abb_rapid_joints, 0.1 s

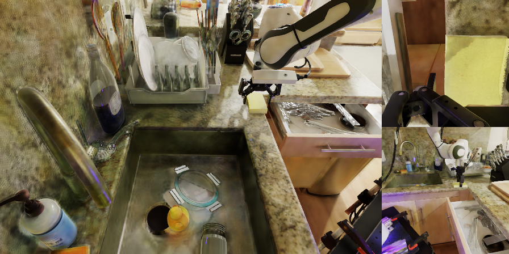R joints 5 35 -4 -102 3 135 36, 653 3 8, -2 -2 -100, 62 79 -3, 89. Camera 260 618 512, 58 -44 -68, -59 -81 2
MoveAbsJ [4.7,35.0,-4.5,-101.8,2.8,135.2,35.8], vmax, fine, tool0;
g_MoveTo 89.2;

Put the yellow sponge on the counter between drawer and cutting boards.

MoveAbsJ [4.0,34.4,-3.9,-103.4,3.8,137.6,34.8], vmax, fine, tool0;
g_MoveTo 85.2;
